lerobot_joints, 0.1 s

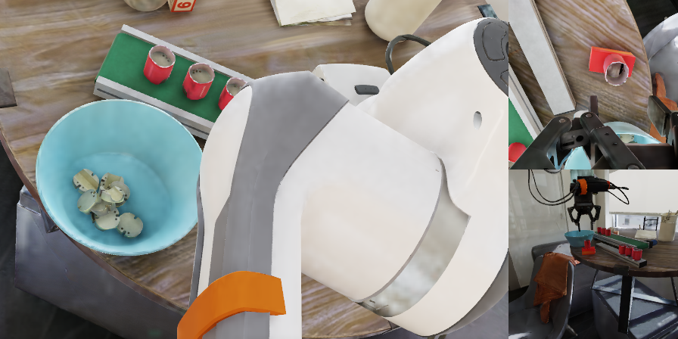R joints -6 -2 -21 -109 5 110 -77, 504 -247 116, 6 5 -100, -75 66 -1, 54. Camera 298 0 711, 40 -34 -85, -14 -94 31
{"j1.pos": -6.5, "j2.pos": -1.9, "j3.pos": -21.3, "j4.pos": -109.4, "j5.pos": 4.6, "j6.pos": 109.8, "j7.pos": -77.0, "grip.pos": 61}

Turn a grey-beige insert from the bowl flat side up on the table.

{"j1.pos": -6.1, "j2.pos": -4.1, "j3.pos": -21.0, "j4.pos": -112.2, "j5.pos": 12.0, "j6.pos": 113.1, "j7.pos": -66.1, "grip.pos": 47}
